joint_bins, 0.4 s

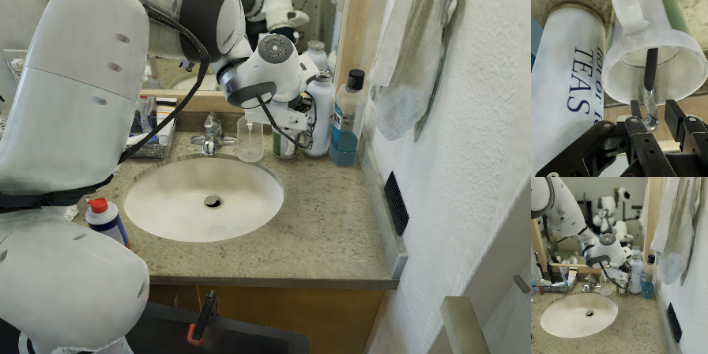R joints -12 40 5 -100 49 179 -56, 773 -156 133, 62 -2 -78, 6 100 2, 28. Camera -206 -287 714, 75 15 -64, 21 -98 1

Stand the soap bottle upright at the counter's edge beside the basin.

160 88 89 93 111 105 156 181
